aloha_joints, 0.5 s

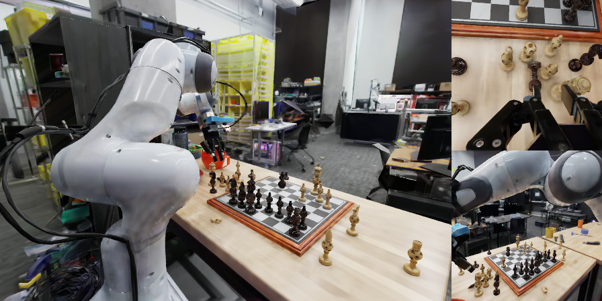R joints 37 38 9 -76 -24 85 -42, 499 349 109, -9 -55 -83, -99 0 11, 29. Camera -109 -381 387, 65 72 -24, 75 -67 0
[0.651, 0.662, 0.153, -1.321, -0.417, 1.478, -0.731, 0.35]

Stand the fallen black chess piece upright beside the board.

[0.645, 0.681, 0.159, -1.345, -0.421, 1.519, -0.759, 0.35]
